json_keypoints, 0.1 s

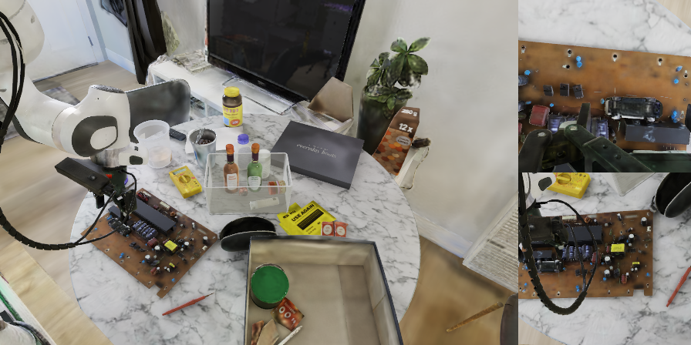R 335 152 87, -31 -2 -95, -12 99 2, 88. Camera 133 -471 745, 60 42 -68, 59 -80 3
{"arm": {"points": [371.4, 153.6, 201.0, 340.9, 98.0, 85.6, 328.3, 205.4, 88.0]}}

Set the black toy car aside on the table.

{"arm": {"points": [375.8, 161.1, 185.9, 345.0, 103.8, 71.4, 333.2, 211.3, 71.9]}}
